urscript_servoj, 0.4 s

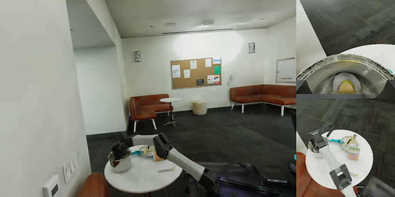R joints -23 157 146 -28 0 0, 624 -266 49, 72 -31 -62, -39 -92 0, 47. Camera 138 696 646, 21 -97 -14, -98 -20 -9
servoj([-0.4024, 2.7376, 2.5560, -0.4911, 0.0010, 0.0000])
rq_move(92)

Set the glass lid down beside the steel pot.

servoj([-0.4027, 2.5834, 2.4958, -0.4736, 0.0200, 0.0176])
rq_move(94)
